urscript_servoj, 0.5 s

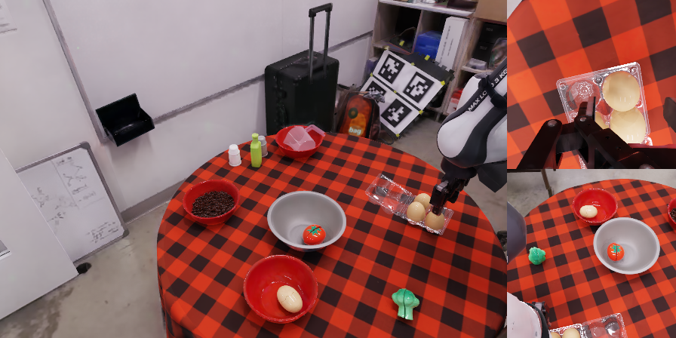R joints -21 31 -7 -134 10 164 -29, 434 -240 93, -1 1 -100, 12 99 0, 62. Camera 292 494 718, 59 -51 -62, -68 -73 -5
servoj([-0.3617, 0.5346, -0.1252, -2.3414, 0.1676, 2.8561, -0.5138])
rq_move(62)

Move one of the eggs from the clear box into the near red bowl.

servoj([-0.3892, 0.6901, -0.0851, -2.2734, 0.1978, 2.9519, -0.5343])
rq_move(61)
